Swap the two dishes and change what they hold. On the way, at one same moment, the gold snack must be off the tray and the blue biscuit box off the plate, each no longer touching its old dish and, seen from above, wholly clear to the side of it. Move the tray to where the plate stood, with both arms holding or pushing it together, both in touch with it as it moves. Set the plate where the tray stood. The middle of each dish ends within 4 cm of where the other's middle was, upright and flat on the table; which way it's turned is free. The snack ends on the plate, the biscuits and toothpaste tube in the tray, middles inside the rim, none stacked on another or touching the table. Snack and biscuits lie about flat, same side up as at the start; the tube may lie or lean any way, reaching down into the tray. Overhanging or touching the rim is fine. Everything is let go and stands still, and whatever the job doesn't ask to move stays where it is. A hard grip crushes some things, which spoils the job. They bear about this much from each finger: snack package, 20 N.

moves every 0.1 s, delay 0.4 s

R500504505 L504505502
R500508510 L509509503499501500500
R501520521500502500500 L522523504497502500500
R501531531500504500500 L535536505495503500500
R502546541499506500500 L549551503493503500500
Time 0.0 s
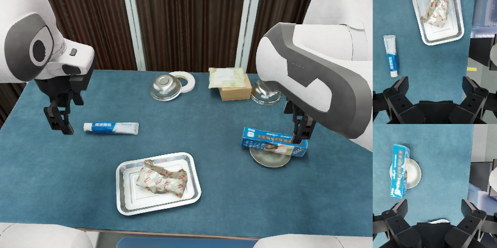C550 R555634361500600498495498400085e550547245 L428632367500600500497500400085e424547248

R503557547498507500500 L557560501492503500500
R503563550497508500500 L560565499491503500500
R504564553497509500500 L561566498491503500500
R504564555497509501500 L560566498491503500500
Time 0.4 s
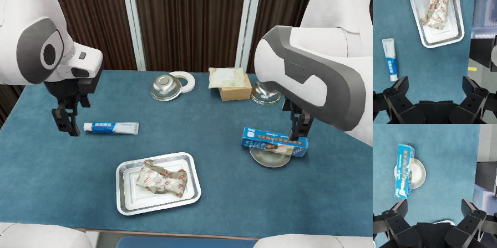C550 R556639367501600501494501400085e550544252 L434638367499600498494498400085e424545253

R505563556498509501500 L560566498491503500500
R505559551498509501500 L560566499490503499500
R505555545498508500500 L561565500490503499500
R504543534498507500500 L558560501490502499500
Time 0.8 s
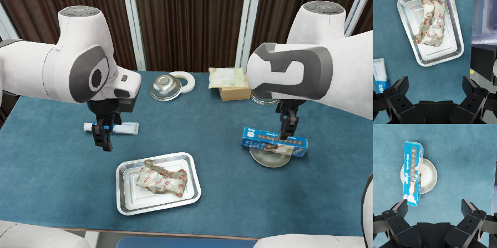C550 R556655380501600501488502401085e551540272 L451655366497599490489490401085e426541268

R504533525499506500500 L555557500491502499500
R503520516499504501500 L543545499492501499500
R503511510500503501500 L532535498494500499500
R503506506 L520521500496499499500
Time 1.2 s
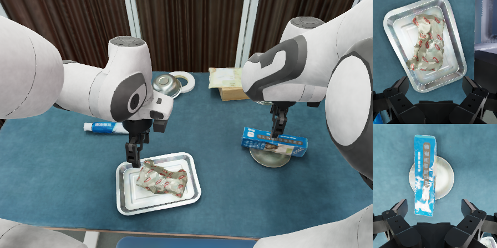C550 R557670392501600501482501402085e552540293 L466672364496598483484483403085e431539286

R503504504 L512511501
R502505503 L508505501
R502505503 L506503500
R502505502 L505502499
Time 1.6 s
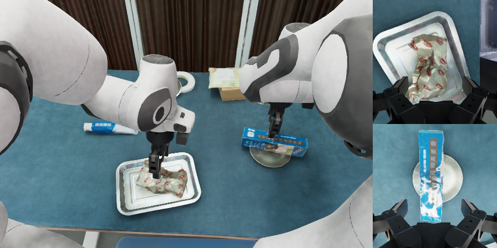C550 R558674395501600500480500402085e552542300 L476684363495597477482476405085e436541301

R501505502 L505503499
R500503502 L504503499
R498501502 L503502499
R498500501 L502501500
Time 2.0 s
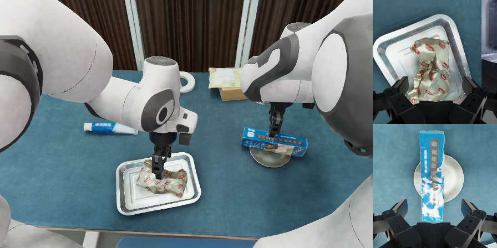C550 R558674395500600500478500402085e552542301 L477684364495597476482476405085e437542303

L501500500
hold
hold
hold
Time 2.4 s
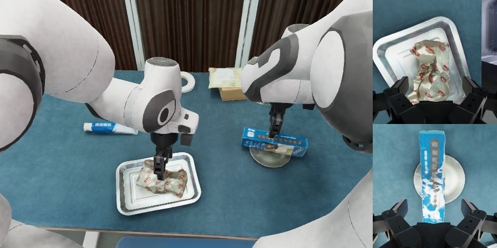C550 R558675396500600500478500402085e552542302 L478685363496597476483476405085e437542304

R504505500 L500505501
R508510502 L500511502500499500500
R514521502 L500519501500498500500
R519531501500498500500 L500525500500497501500
R517535500 L499527499
R514536499 L497527499
R508534498 L496524498501500501500
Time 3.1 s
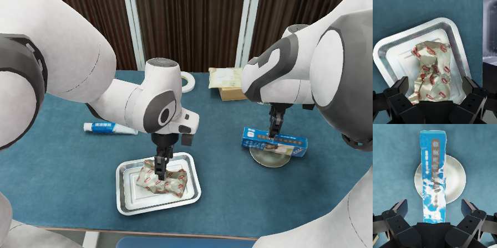C550 R560677396500600501477500403085e553543304 L479687364497597476484476404085e438543306

R505531498 L495522497503501501500
R503527498 L494517495507502501500
R503524497 L492513491510502501500
R503516497 L491510491511502501500
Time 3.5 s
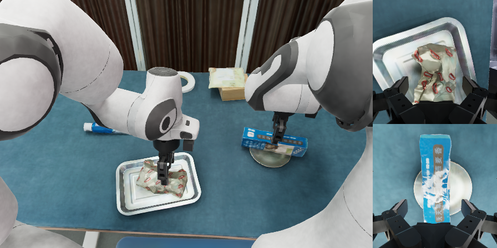C550 R563686396500600500477500403085e554545311 L479694363498597476487476404085e439545312

R503509497 L491509491512502501500
R503503497 L491507494512502501500
R503500498 L491507496512502501500
R503499498 L491506497511502501500
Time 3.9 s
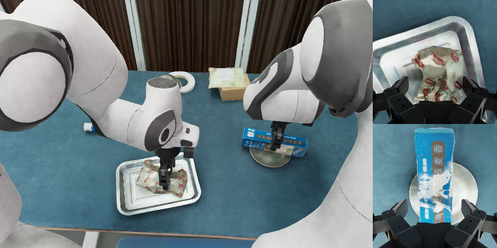C550 R563694396500600500477500403085e555548316 L480699362500598482487482402085e440546314

R503499498 L490506497511501501500
R503500498 L491505497507501501500
R502500498 L492503497504501501500
R500500497 L493502497
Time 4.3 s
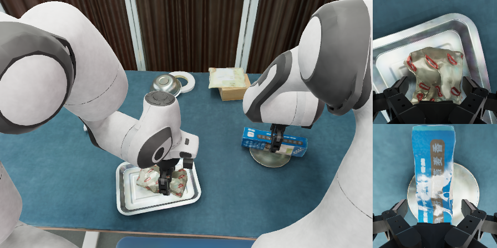C550 R563695396500600500478500403085e555548317 L480702362500600493486493401085e441546314

R498500497 L493502497
R497500498 L493502497
R497499498 L493502497
R498498499 L494501497
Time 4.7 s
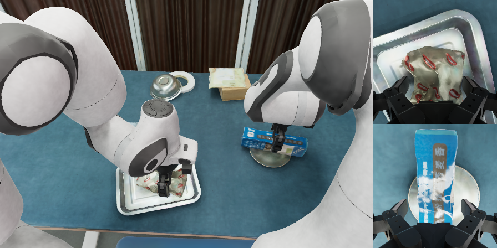C550 R565695396500600500479500402085e555548317 L479703362501600499487499401085e442546314

L495501498
R501498500 L497500498
R501498500 L498500498
R501498500 L498500498
